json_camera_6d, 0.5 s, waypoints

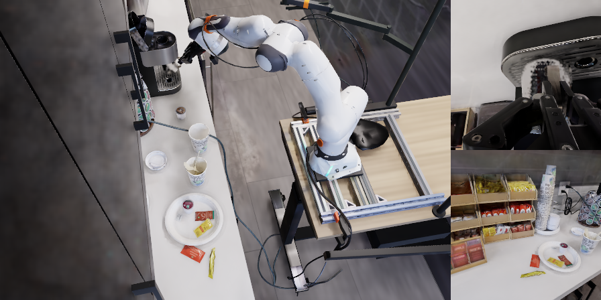R -214 -431 1939, -69 35 63, -9 82 -56, 15. Camera 1484, 0 -56 -83
{"arm": {"position": [-0.214, -0.431, 1.939], "rotation": [0.721, 0.444, 0.532, -0.092, 0.823, -0.561], "gripper": 0.015}}

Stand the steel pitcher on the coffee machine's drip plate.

{"arm": {"position": [-0.231, -0.433, 1.945], "rotation": [0.708, 0.449, 0.544, -0.101, 0.828, -0.552], "gripper": 0.000}}
